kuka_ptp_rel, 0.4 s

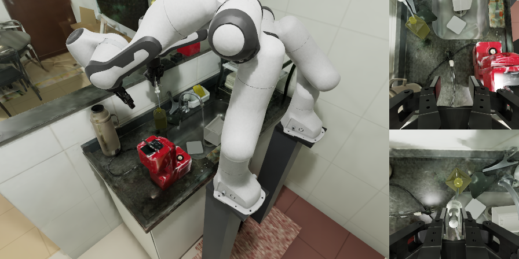R joints 52 46 -24 -68 19 110 -18, 601 184 328, -1 1 -100, 2 -100 -1, 18. L joints 34 -5 -5 -126 -20 110 82, 446 429 415, 0 -34 -94, -100 0 0, 40. Camera -295 760 1007, 52 -49 -70, -69 -72 0

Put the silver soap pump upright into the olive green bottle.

R: PTP_REL {A1 -0.31, A2 0.12, A3 0.36, A4 0.25, A5 -0.19, A6 -0.04, A7 0.36}
R: GRIP(0.4)
L: PTP_REL {A1 0.00, A2 0.02, A3 0.03, A4 0.01, A5 0.04, A6 0.06, A7 -0.04}
